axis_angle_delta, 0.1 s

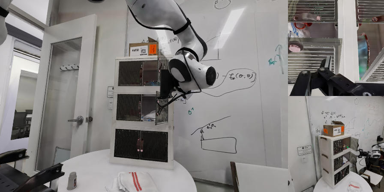R 708 -231 547, 65 76 1, 0 -1 100, 87. Camera 4 -448 415, 90 43 10, 43 -90 3

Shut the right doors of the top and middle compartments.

position: 1.6 6.6 0.2; rotation: -0.58 0.47 0.66 1.5; gripper: 8.7
